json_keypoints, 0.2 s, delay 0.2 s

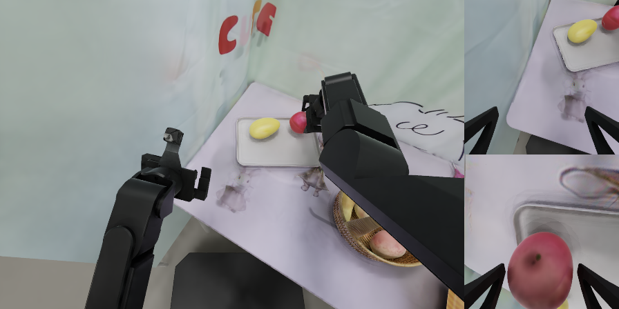R 690 -238 66, 27 17 -95, -96 0 -27, 82. L 433 133 210, 69 -18 -71, -25 -97 0, 99. Base. Camera 218 24 648, 50 0 -87, 0 -100 0
{"right": {"points": [658.4, -257.6, 180.3, 739.5, -237.8, 80.1, 641.3, -237.7, 52.5]}, "left": {"points": [350.6, 153.7, 294.3, 417.8, 75.0, 209.3, 447.9, 190.0, 209.8]}, "base": [0.0, 0.0, 0.000]}

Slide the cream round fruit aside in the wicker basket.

{"right": {"points": [650.2, -250.7, 191.1, 736.0, -238.0, 93.6, 638.3, -239.6, 61.6]}, "left": {"points": [350.4, 153.7, 294.2, 417.7, 75.1, 209.2, 447.8, 190.1, 209.7]}}
